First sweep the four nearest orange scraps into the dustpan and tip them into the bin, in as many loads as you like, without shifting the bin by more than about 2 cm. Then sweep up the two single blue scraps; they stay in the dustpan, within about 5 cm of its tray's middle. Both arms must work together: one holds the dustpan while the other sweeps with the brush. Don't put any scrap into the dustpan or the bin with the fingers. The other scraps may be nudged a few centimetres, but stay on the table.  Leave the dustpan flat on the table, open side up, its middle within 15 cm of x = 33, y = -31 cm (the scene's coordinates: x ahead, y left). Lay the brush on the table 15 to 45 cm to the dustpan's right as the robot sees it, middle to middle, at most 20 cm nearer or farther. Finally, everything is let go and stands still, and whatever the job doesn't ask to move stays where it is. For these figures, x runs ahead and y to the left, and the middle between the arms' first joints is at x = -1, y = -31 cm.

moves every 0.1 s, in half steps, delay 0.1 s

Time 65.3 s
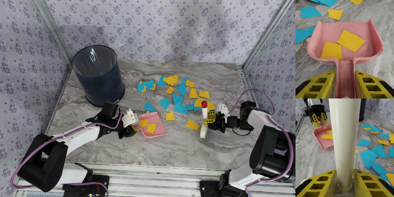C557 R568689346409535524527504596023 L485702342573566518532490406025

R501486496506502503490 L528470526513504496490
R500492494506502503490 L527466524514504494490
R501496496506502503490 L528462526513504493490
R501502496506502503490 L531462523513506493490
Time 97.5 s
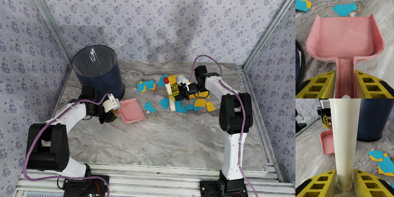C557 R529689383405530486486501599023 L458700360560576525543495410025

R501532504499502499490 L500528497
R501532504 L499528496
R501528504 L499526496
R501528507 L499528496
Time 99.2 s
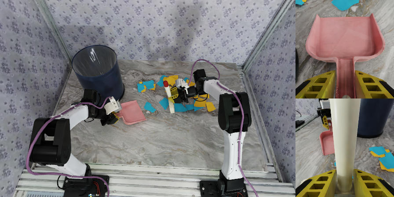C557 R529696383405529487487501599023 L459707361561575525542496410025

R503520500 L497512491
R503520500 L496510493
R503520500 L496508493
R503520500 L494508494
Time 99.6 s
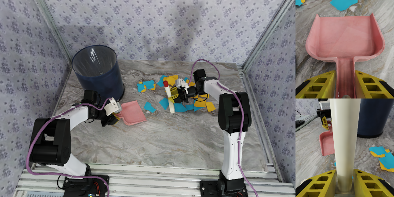C557 R529696383405529487487501599023 L459708360562574526542496409025

R503520500 L496508493
R503518500 L494508494
R503518500 L494508494
R503518500 L494508494
R503518500 L497508494
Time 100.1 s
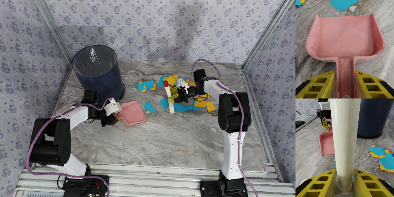C557 R528696383405528487487501599023 L459708360562574525542496409025

R503518500 L497508494
R503518500 L494508494
R503518500 L494508494
R503518500 L494506494
R503518500 L496506496
R503518500 L494506494
R503518500 L494506494
R487514493497496494490 L496508496
R472508489497492494490 L496508496
R448508478497484494490 L496508496
R428508470497478494490 L494510494
R413510457496472493490 L494510494
R410510449496472493490 L494510497
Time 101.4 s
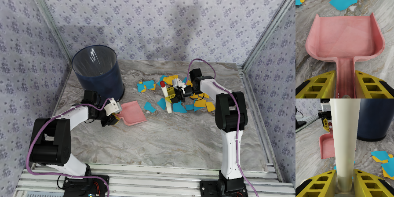C557 R522696383406528482481500598023 L459708360562574525542496409025

R414510447496472493490 L494510497
R417508447496474493490 L494510497
R424510451496476493490 L494512497
R430510451496478493490 L494512497
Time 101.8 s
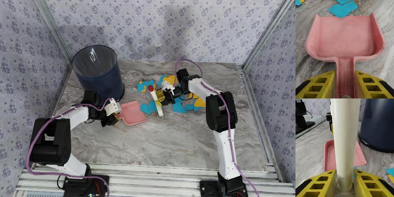C557 R509696378409528470468500595023 L459708360562574525541496409025

R438510454496480493490 L496512496
R447510460497482491490 L494510494
R463510469497486491490 L493510496
R468512470497488491490 L493510496
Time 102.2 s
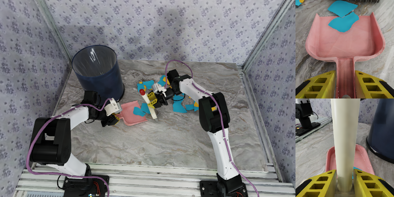C557 R499696374412528462460500592023 L459708360562574525541496409025

R470512470496490493490 L493510496
R465510467496488493490 L493510496
R468510470496490493490 L493510496
R472512474496490493490 L494510497
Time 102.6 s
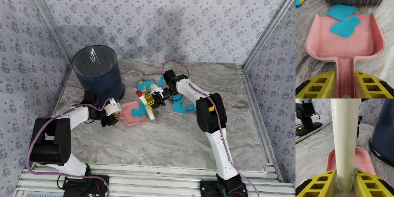C557 R496696372413528459457500590023 L459708360562574525541496409025

R476512476496492493490 L494510497
R476512476497492491490 L494508497
R475512474497492491490 L494508497
R472512474497492491490 L494508497
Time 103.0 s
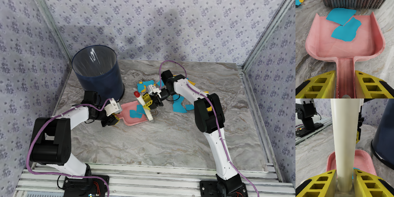C557 R493696371414528457455500589023 L459708360562574525541496409025

R476512476497492491490 L493508496
R483512480497494491490 L493508496
R489512483497494491490 L493508496
R490512484496496493490 L494508497
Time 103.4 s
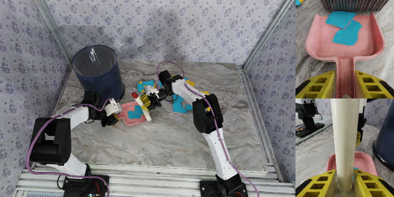C557 R491696370415528456454500589023 L459708360562574525541496409025

R492512483496496493490 L494508497
R492512483496496493490 L496508496
R492512483496496493490 L494508497
R492512483499496493490 L494508497
R492512483499496493490 L494508497
R492512483496496493490 L494508497
R492512483499496493490 L494508497
R492512483499496493490 L494508497
R492512483496496493490 L494506497
R492512483496496493490 L494506497
R492512483499496493490 L494506497
R492512483499496493490 L494506497
R492512483497496491490 L494506497
R492512483496496493490 L494506497
R492512483499496493490 L494506497
R492512483499496493490 L493506499
R492512483497496494490 L494504500
R492512483499496493490 L496504499
R492512483497496491490 L496504499
R492512483496496493490 L496504499
R492512483496496493490 L496504499
R486512480499496493490 L499504499
R482510479496496493490 L499504499
R476510476499496493490 L497504500
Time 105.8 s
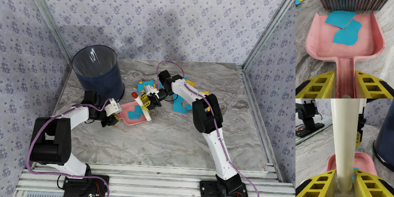C557 R491696370415528456454500589023 L459709360562574525541496409025

R472510474499496493490 L496504499
R475510474497496491490 L496504499
R479510476499496490490 L496504499
R485512476500496489490 L497502500
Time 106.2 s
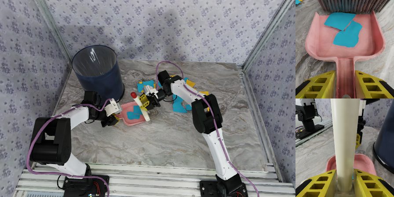C557 R490696370414526455454500589023 L459709360562574525541496409025

R485512476500496489490
R485512476500496489490
R485512476500496489490
R485512476500496489490
R485512476500496489490
R486494477500496489490
R489478477500496489490
R500454483500498489490
R513428490499500490490
R517426492499500493490
R530418493500508497490
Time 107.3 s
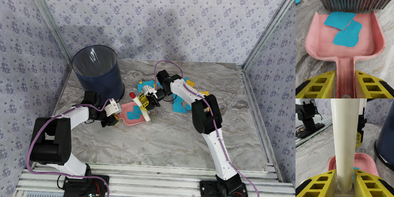C557 R490695369416530455454504589023 L459709360562575525541496409025

R542420492503514500490
R551420489506520500490
R547414493513524501490
R540416497520528503490 L496490496501498493490
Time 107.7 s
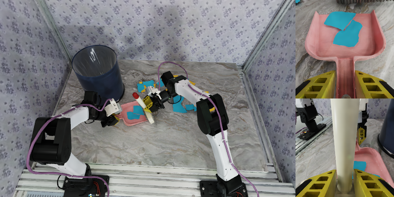C557 R496695365415532458460513591023 L459709360562575525541496409025

R533416499524528504490 L494480491504496484490
R540416500525534503490 L493464487510496476490
R548416503525540503490 L496446484516496468490
R557418503527544502490 L517412492526502458490
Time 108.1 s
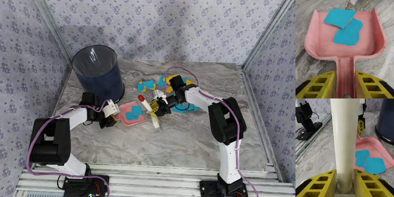C557 R505694359412537470475518595023 L456710358561575526545494411025

R558414507530546502490 L538382502536510451490
R541414516531536503490 L545382509537514452490
R542418514530536502490 L551374512540516452490
R548426512528538500490 L551372512543516449490
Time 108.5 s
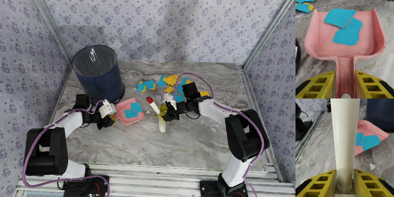C557 R515692355410543489496517598023 L456702356569565531545495411025

R548432506525534500490 L548378512540516452490
R552428507528536500490 L551368512544518451490
R555426510530538499490 L552360513546518449490
R549432507528534500490 L551368509544518454490
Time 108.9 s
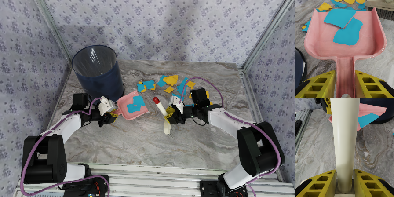C557 R524692351412548505514516598023 L460692358577552537544498410025

R552434510525536495490 L548376506543520455490
R556438512523540489490 L547384502543520455490
R552450513514540477490 L540402495538520459490
R545460514507536470490 L533414490537520463490
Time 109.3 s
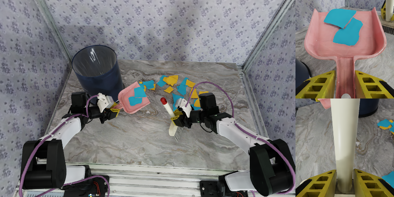C557 R532690349418553521532512594023 L462684360583536542545500411025

R530476519497530463490 L527418490533522479490
R520480523492524460490 L524426487528522492490
R510476527490520459490 L527456485517520509490
R513488527486518457490 L531480483510520518490
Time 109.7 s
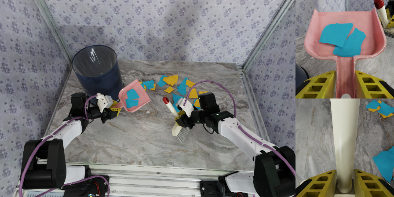C557 R537692349433570527547512587023 L463682360585531542545499411025

R520498520485520456490 L534508483501516527490
R523500514485518456490 L531534486494512531490
R518486510493514470490 L524522493498510521490
R521486510493512470490 L524528502497508523490
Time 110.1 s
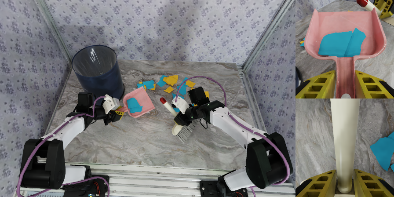C557 R538697351452586520556512582023 L468688357581547535540498409025

R523490509490510467490 L528532509494506525490
R515482513496508473490 L530512513501508518490
R520492506492504472490 L532518516500506520490
R528500497487502467490 L534524520498504521490
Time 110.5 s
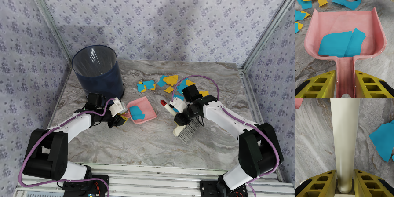C557 R541701351467594512561511578023 L471699356572563527540493409025

R533510496480500463490 L535526521500506517490
R535516490478500460490 L530522521501504513490
R530500490487498470490 L520498523506502503490
R527494490492498474490 L521484527511502494490
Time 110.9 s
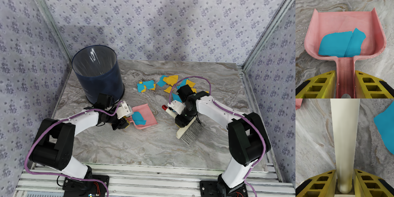C557 R545709350483599499564512576023 L473709355562575521540493409025

R521490493496498479490 L521484524513502490490
R516494499496496482490 L523488520513504487490
R511494503499496487490 L521486519511504486490
R507488507503498492490 L520484514510504487490
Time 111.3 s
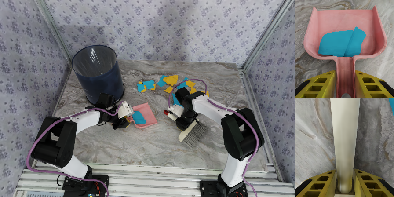C557 R547713348492599491565512575023 L473711357561576522540494409025

R501484510507498496490 L520482511510504487490
R501482510507496496490 L521482510510504487490
R500486511509496497490 L521482510510504487490
R500492511509496497490 L520482511510504487490
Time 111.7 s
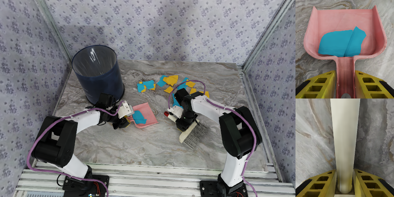C557 R548715348494599489565512575023 L473711357561576522540494409025

R500494511509496497490 L521482510510504487490
R500494511509496497490 L521480510510504487490
R500488511509496497490 L521480510510504487490
R500486508509496497490 L520482509509504486490
